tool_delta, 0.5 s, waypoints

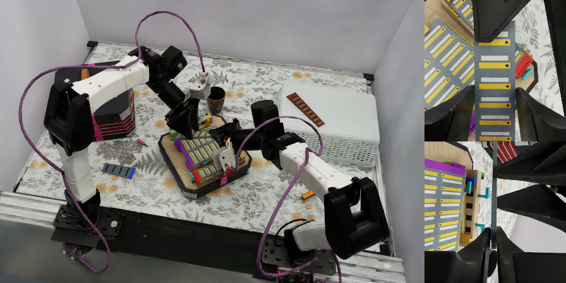R 6 792 577, -90 38 21, -29 -88 37, 4. L -47 799 594, 70 58 -43, -33 -27 -90, 37. Camera 988, 1 82 57, 100 -1 0

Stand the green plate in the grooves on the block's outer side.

R500501500500500500496 L501499493500501500515
